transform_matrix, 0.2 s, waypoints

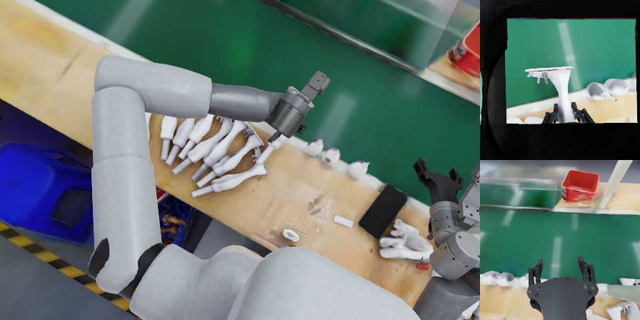R 470 -230 204, 81 10 -58, 13 -99 1, 72. L 436 128 95, 31 -5 -95, -15 -99 0, 28. Camera 117 114 962, 18 10 -98, 49 -87 0
right matrix: 0.577 0.132 0.806 0.470 0.082 -0.991 0.104 -0.230 0.813 0.006 -0.583 0.204; gripper: 0.072
left matrix: 0.939 -0.149 0.311 0.436 -0.141 -0.989 -0.048 0.128 0.314 0.001 -0.949 0.095; gripper: 0.028

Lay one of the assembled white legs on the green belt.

left matrix: 0.940 -0.141 0.311 0.471 -0.133 -0.990 -0.048 0.128 0.315 0.004 -0.949 0.092; gripper: 0.000
